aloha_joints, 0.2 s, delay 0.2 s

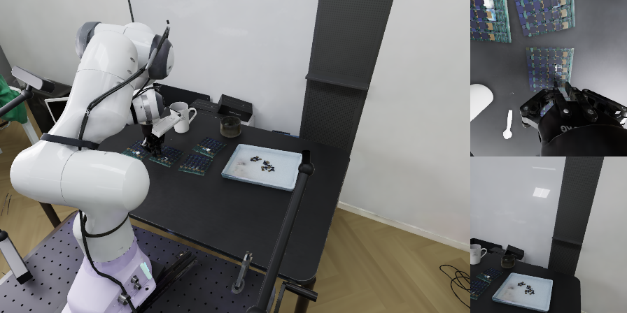R joints 12 52 16 -101 -26 149 -39, 559 295 26, 0 -1 -100, -99 11 0, 23. Camera -285 -437 862, 71 31 -63, 39 -92 -1
[0.203, 0.915, 0.281, -1.755, -0.458, 2.599, -0.687, 0.27]

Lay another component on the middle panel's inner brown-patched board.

[0.207, 0.932, 0.277, -1.747, -0.458, 2.609, -0.687, 0.00]
